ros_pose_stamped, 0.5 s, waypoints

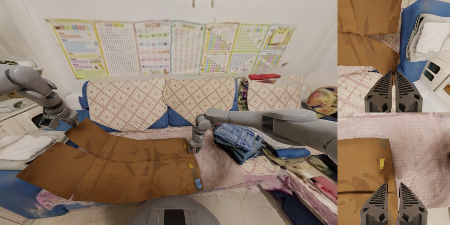R 549 -174 46, 14 0 -99, 3 -100 0, 42. L 553 650 315, 43 34 -83, -10 94 34, 8. Base. Camera 40 24 704, 87 0 -50, 0 -100 0
right_pose: {position: {x: 0.5487, y: -0.1745, z: 0.0457}, orientation: {x: -0.998, y: -0.014, z: -0.069, w: 0.000}}
right_gripper: {position: 0.0420}
left_pose: {position: {x: 0.5526, y: 0.6495, z: 0.3146}, orientation: {x: -0.009, y: 0.957, z: 0.178, w: 0.228}}
left_gripper: {position: 0.0084}
base: {forward: 0.0000, left: 0.0000, turn_left: 0.000}

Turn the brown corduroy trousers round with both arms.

right_pose: {position: {x: 0.5532, y: -0.1737, z: 0.0431}, orientation: {x: -0.997, y: -0.017, z: -0.071, w: 0.003}}
right_gripper: {position: 0.0424}
left_pose: {position: {x: 0.5526, y: 0.6495, z: 0.3145}, orientation: {x: -0.009, y: 0.957, z: 0.177, w: 0.228}}
left_gripper: {position: 0.0000}
base: {forward: -0.0001, left: 0.0000, turn_left: 0.000}
